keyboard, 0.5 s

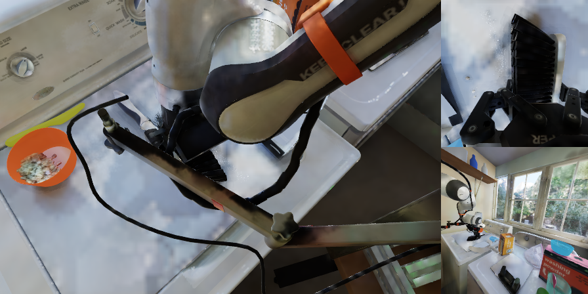R -71 513 255, -10 99 -10, -82 -14 -56, 72. Camera 533, 0 89 46, 100 0 0

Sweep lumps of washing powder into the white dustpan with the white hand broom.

> d93 r10 w80 x40
